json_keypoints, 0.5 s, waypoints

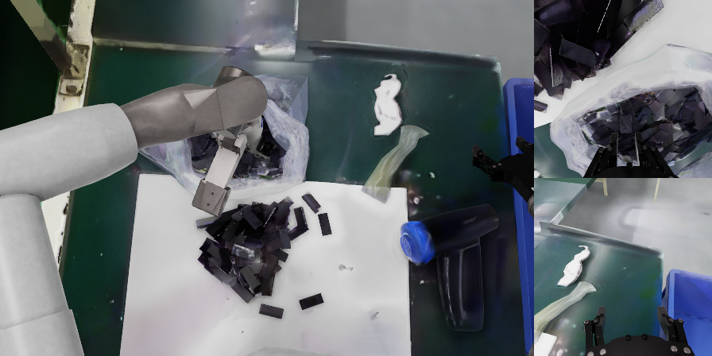R 466 -341 107, 78 21 -59, 25 -97 -2, 70. L 466 81 47, 11 -4 -99, 36 93 0, 23. Camera 104 36 1051, 30 1 -96, 4 -100 0
{"right": {"points": [372.1, -367.2, 177.9, 454.3, -297.8, 108.1, 477.0, -385.1, 106.3]}, "left": {"points": [452.8, 85.8, 166.5, 474.1, 101.4, 47.4, 458.4, 60.9, 47.2]}}

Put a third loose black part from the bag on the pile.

{"left": {"points": [455.8, 84.6, 137.6, 477.0, 99.7, 18.5, 461.6, 59.6, 18.4]}}
